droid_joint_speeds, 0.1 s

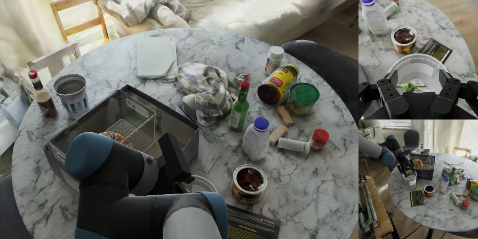R joints -196 -80 123 -144 -129 71, 467 -157 154, -4 -64 -76, -100 2 4, 69. Camera 146 -10 806, 62 -22 -76, -33 -94 0

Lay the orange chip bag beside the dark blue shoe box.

[0.00, -0.09, -0.06, 0.15, 0.00, 0.00, 0.18]
